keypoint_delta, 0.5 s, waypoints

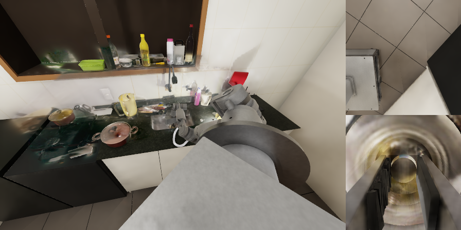R -2 922 866, -5 99 13, 95 0 32, 19. L -715 568 -131, -2 100 -1, -72 0 69, 96. Base. Head -47 41. Camera 799, 0 66 75, 100 0 0

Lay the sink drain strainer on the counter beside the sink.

R501481500505499500495500497 L500500500 B500500500 E501500
